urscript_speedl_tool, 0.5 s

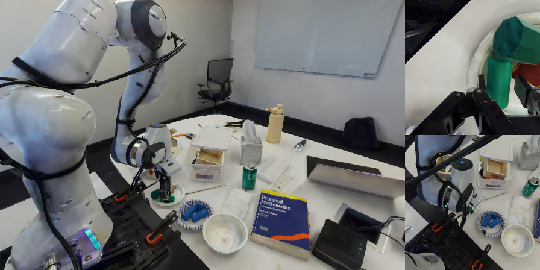R -165 621 655, 0 100 -1, 3 1 100, 40. Camera 649, -1 44 90, 100 2 0

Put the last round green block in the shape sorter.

speedl(in_tool([0.000, -0.001, -0.001, 0.00, 0.00, 0.00]), a=5)
rq_move(255)
